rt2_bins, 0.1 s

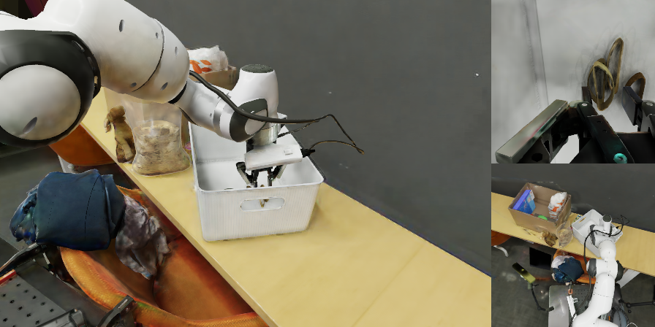R 798 -150 39, 16 -3 -99, -66 74 -13, 37. Camera 172 -446 549, 73 42 -54, 52 -85 5

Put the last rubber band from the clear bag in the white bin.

0 128 128 128 128 128 128 149
